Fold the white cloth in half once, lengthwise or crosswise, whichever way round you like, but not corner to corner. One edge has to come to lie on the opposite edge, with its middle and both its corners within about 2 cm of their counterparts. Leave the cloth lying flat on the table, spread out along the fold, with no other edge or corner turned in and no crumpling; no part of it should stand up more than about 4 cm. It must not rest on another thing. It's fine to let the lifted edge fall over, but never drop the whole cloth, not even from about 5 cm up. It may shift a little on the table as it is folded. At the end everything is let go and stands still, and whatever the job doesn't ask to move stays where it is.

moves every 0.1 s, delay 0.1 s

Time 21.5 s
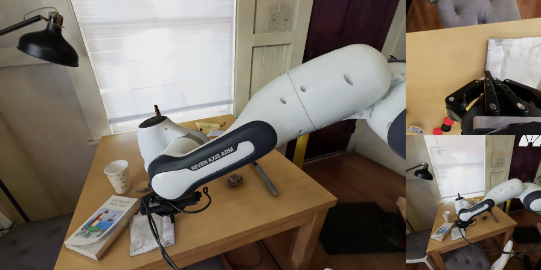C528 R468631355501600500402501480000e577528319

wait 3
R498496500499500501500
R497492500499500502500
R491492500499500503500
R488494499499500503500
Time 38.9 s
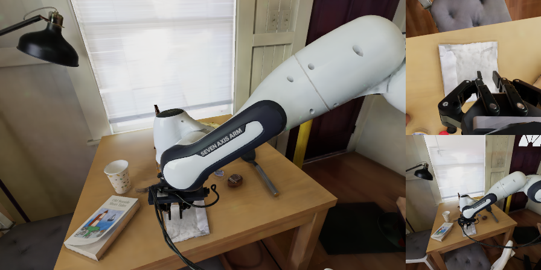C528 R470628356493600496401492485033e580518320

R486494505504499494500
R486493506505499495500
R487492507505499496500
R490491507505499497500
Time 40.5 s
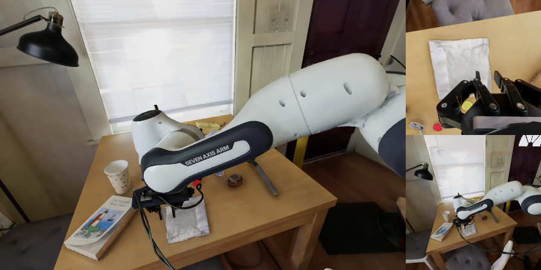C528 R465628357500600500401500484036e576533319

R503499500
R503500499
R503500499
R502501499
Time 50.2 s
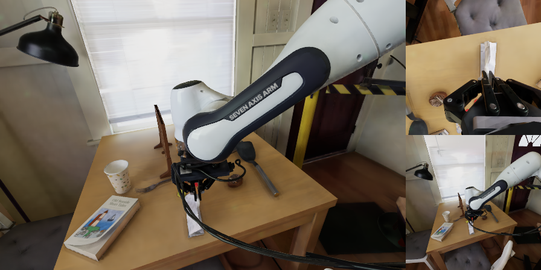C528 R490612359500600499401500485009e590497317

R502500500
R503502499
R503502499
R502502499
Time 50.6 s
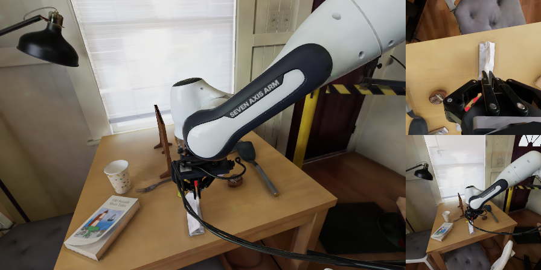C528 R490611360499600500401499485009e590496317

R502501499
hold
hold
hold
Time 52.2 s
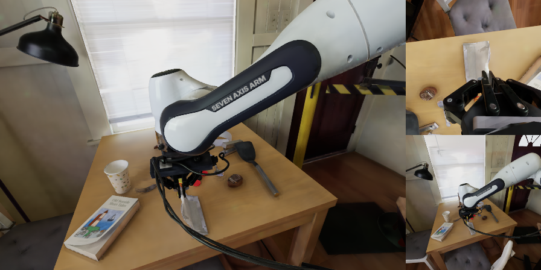C528 R477604356498600500402499481009e586502316

R457479495498504505492
R465474496498504507492
R472472498497504508492
R482483498497504506492
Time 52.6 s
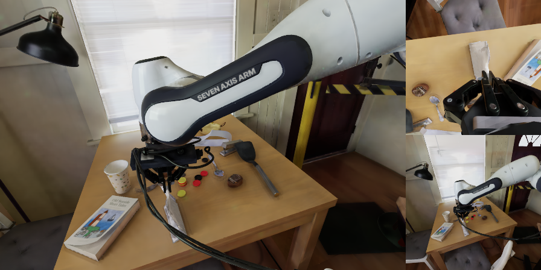C528 R468597355494600501402494481009e584506316

R489492498497504503492
R493498498497504502492
R494500498496504502492
R494501498496504502492
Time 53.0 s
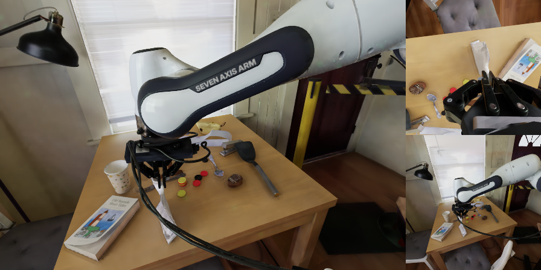C528 R466593355492600501402492481009e584506316

R494501498496504502492
R495501499497503501492
R495501500
R496502500
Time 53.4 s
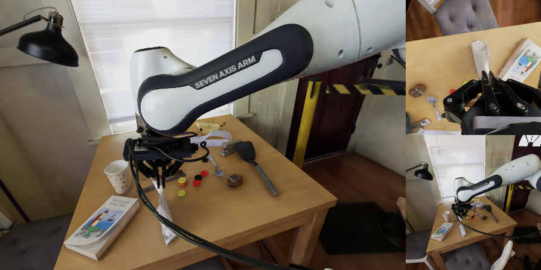C528 R465593354491600499402491484009e584506316

R497503500
R498503500
R499502500
hold
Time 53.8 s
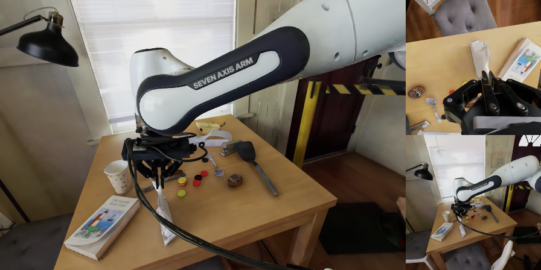C528 R465594354490599498402490485009e583507317

hold
hold
hold
hold
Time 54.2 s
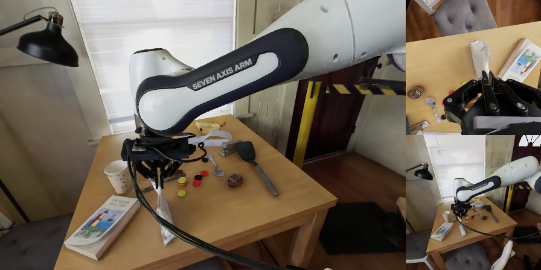C528 R464594354490599498402490485009e583508317

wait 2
R512501503501500498492
R523503505501500496492
R536508507501500495492
R547511509502499493492
R542507507502499495492
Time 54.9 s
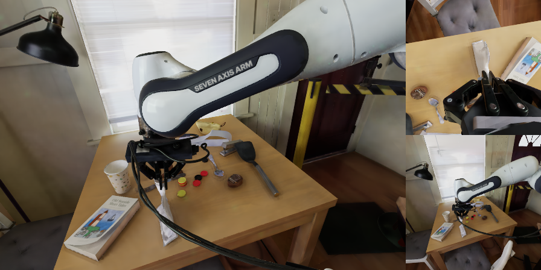C528 R467595355492600498401492486009e583507317

R544509507503498495492
R543511507503497496492
R537510506503497497492
R532513506503496498492
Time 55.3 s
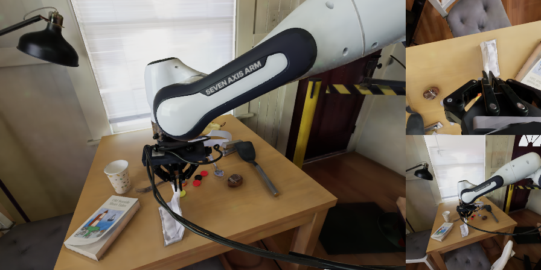C528 R478600357499600497401499488009e586502317

R527514505503496499492
R524514505503496500492
R521512505503496501492
R517510504503496501492
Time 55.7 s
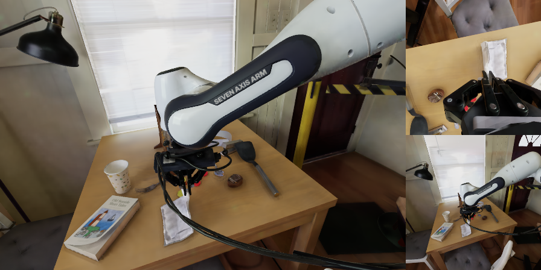C528 R483605358501600497401501488009e588500317

R514507503503496501492
R511506503503496501492
R509505503502496501492
R508505503502495501492
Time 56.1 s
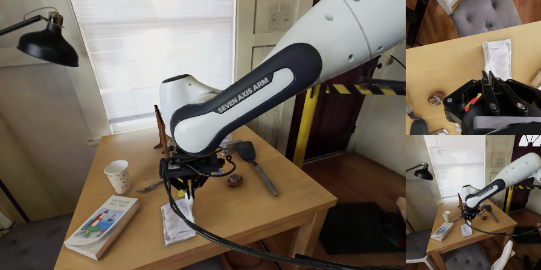C528 R485609358501600498401501488009e588499317

R507506503502495501492
R506505503502496501492
R505504503502496501492
R504503503503496502492
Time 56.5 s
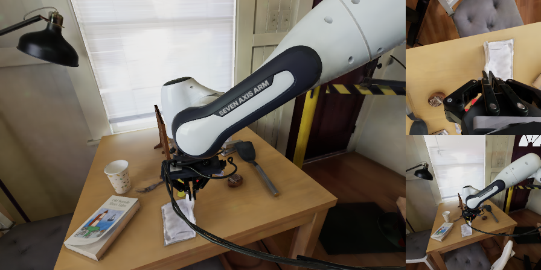C528 R486610358502600498401501488009e588499317

R504502504503496502492
R504502503502496501492
R505501503502496501492
R504500503502497501492
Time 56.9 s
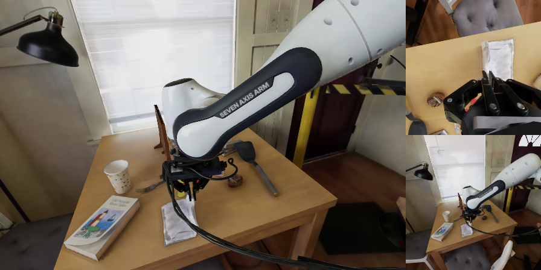C528 R486611358501600498401501487009e588499317

R504499502
R504497500
R503496500
R502496499
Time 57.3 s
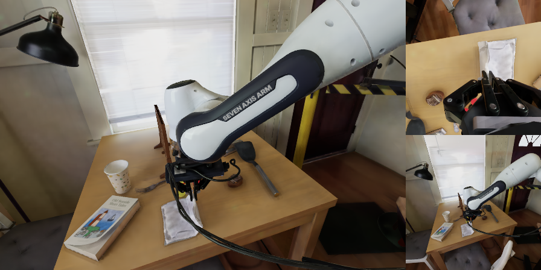C528 R487612359500600500401500485009e588499317

R501498499
hold
hold
R499502500
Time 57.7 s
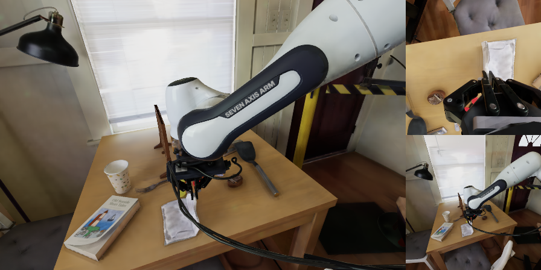C528 R487611359500600500401500485009e589497316

R498501500
R498501500
R498501500
R498501500
R498501500
R498501501
R498501501
R499501501
R491494500
R483488499
R472491497
R467497495
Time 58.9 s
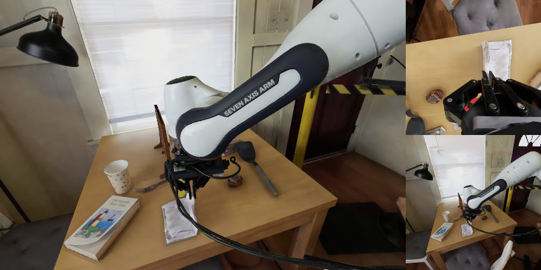C528 R485609359499600500401499484009e589498316

R467504495
R471511496
R475514498499502498492
R480514499499502498492
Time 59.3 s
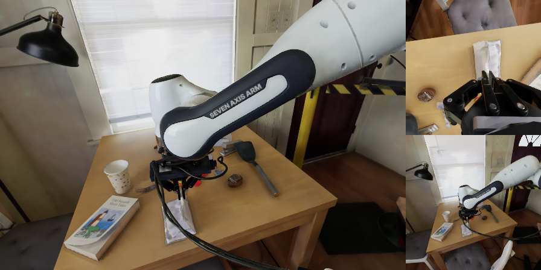C528 R477608357499600501402499482009e585504316

R483511499499503498492
R486509498499503498492
R487507498499503499492
R488506497499503499492
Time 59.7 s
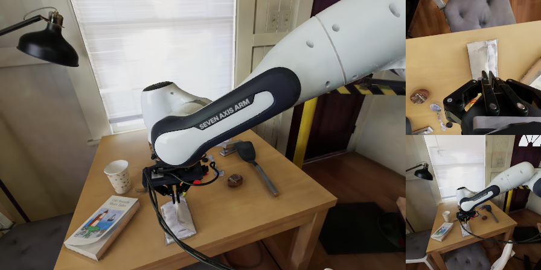C528 R474611357499600501402500482009e582510316

R489506497498503499492
R492506497498503498492
R494504498498503498492
R496503498498503499492
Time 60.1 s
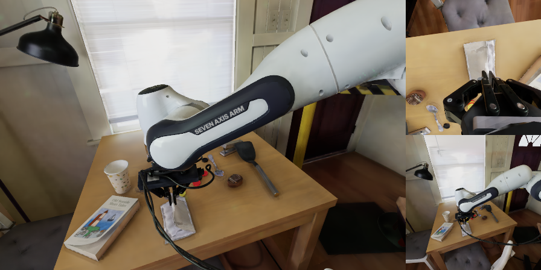C528 R471613357499600501402499482009e580514317

R497502498498503499492
R499501498498503499492
R499501498498503499492
R499501498498503499492
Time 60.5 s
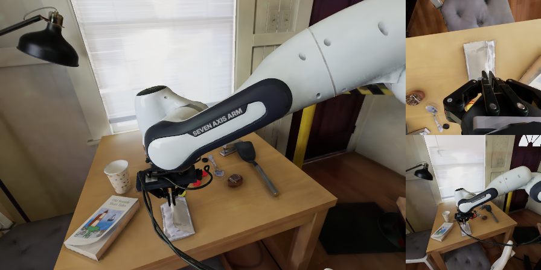C528 R470613357500600501402500483009e580515317

hold
hold
hold
hold
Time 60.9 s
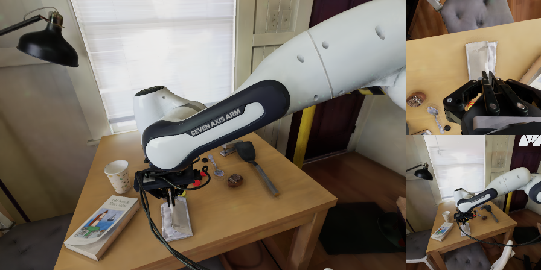C528 R470614356500600500401500485009e579516317

hold
hold
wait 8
R492510498
R484518497500499502492
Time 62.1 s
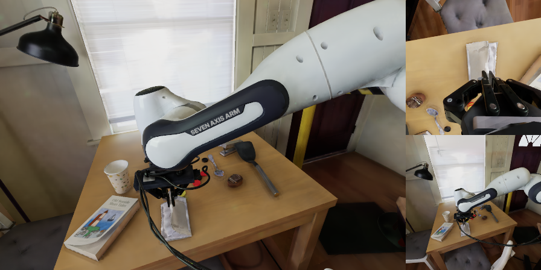C528 R470614356500600499401500485009e579517318

R483519497
R482524498500500503492
R483525500500500504492
R483523501500500505492
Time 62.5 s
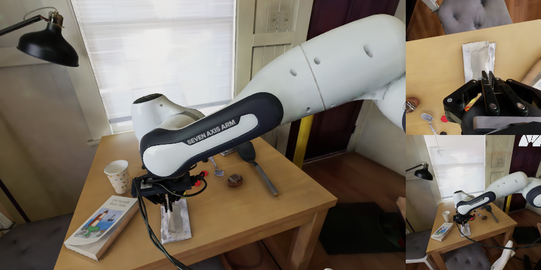C528 R467619355500600499401499485009e578522318

R485519502501500505492
R487516503501500505492
R488513503501500504492
R489511503500500504492
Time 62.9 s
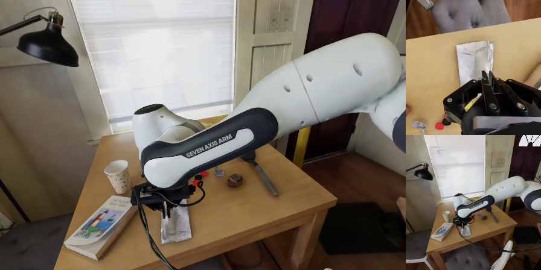C528 R465624354497600499401497485009e577526318

R490511503500500504492
R490511504500500504492
R491511504500500503492
R492511504501500503492
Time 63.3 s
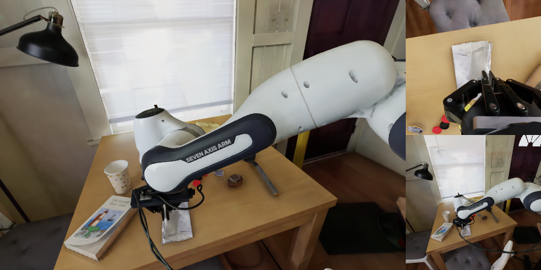C528 R464626354496600498401496485009e576528318

R492509503
R493506503
R493504503
R493503503
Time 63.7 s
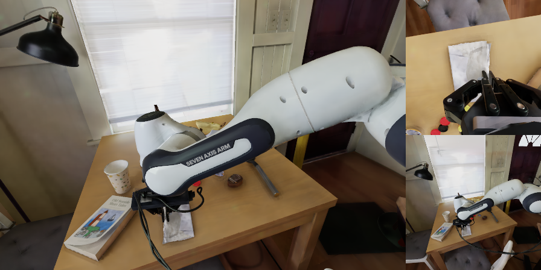C528 R463628354496600498401495485009e576530318

R493502503
R494503503
R495503502
R497503502
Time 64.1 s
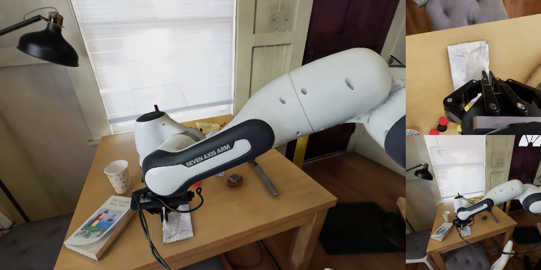C528 R462628355494600499401494485009e576530318

R498501501
hold
hold
hold
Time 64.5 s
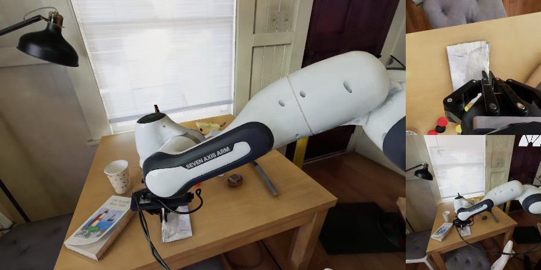C528 R461629355493600499401493485009e576531319

hold
hold
hold
R501500500500500500528
R501500500500500500528
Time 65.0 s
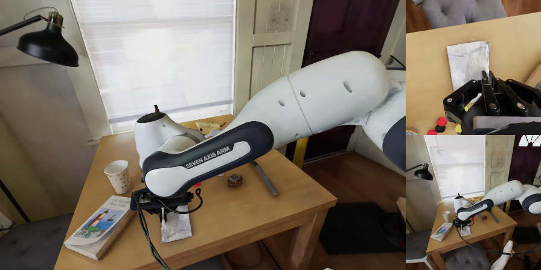C528 R461629355493600499401493485009e576531319

R501500500500500500526
R501500500500500500517
R501500500500500500508
hold
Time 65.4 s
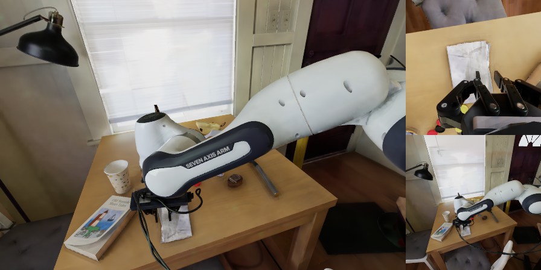C528 R461629355493600499401493485036e576531319

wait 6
R502492500
R503484500
R507472501
R512463501
R519458502
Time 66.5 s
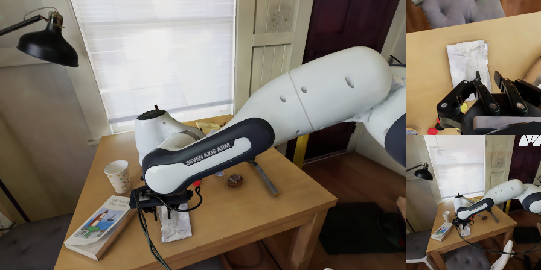C528 R461626355492600499401492485036e577528319

R525458502
R529462502
R531466502
R526477502500498498500
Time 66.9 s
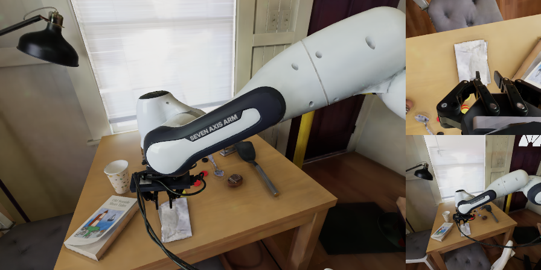C528 R464615356492600499401492487036e579518318

R520486502500498498500
R514494502501497498500
R509498502
R506498502
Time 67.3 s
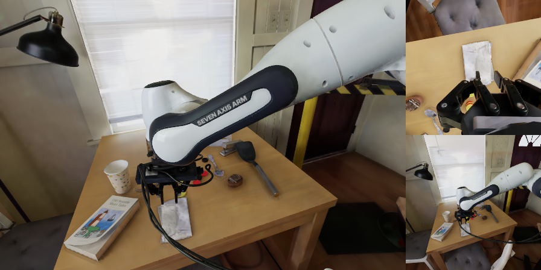C528 R469611356493600498401493487036e582511318

R504497503
R503496503
R503496502
R502497501
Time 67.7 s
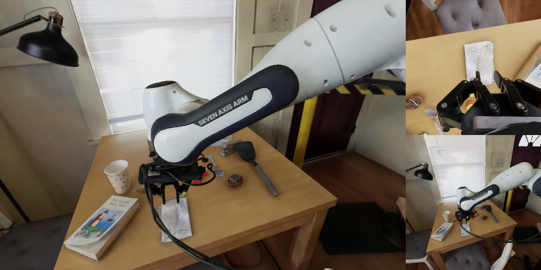C528 R470611356493600498401493485036e582510318

hold
hold
hold
hold
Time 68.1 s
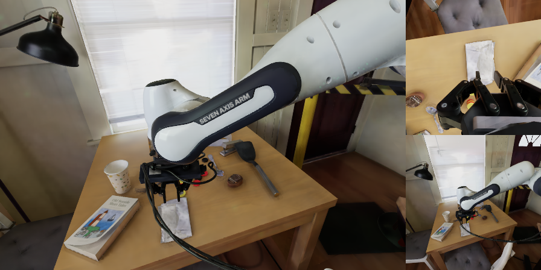C528 R470610356494600499401494484036e583509317

hold
hold
hold
hold
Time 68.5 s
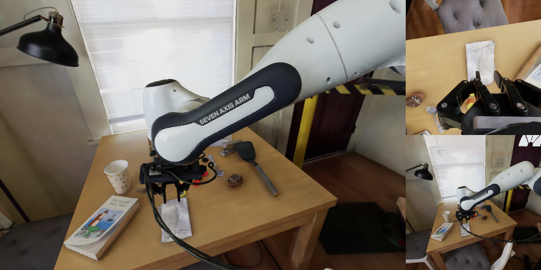C528 R471610356494600499401494484036e583509317

hold
hold
hold
hold
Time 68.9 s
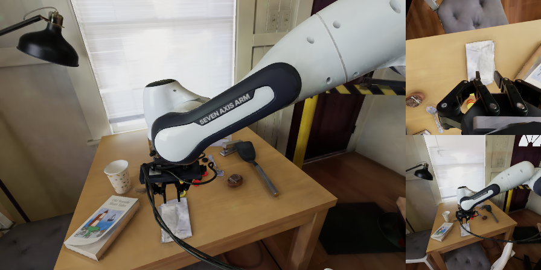C528 R471610356494600499401494484036e583509317

hold
hold
hold
hold
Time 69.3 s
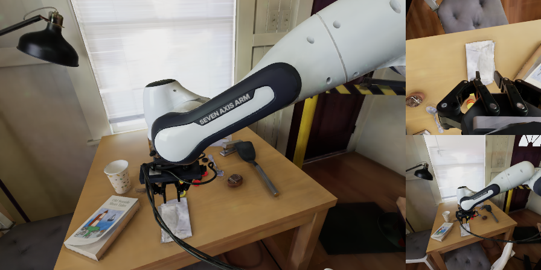C528 R471610356494600499401494484036e583509317

done
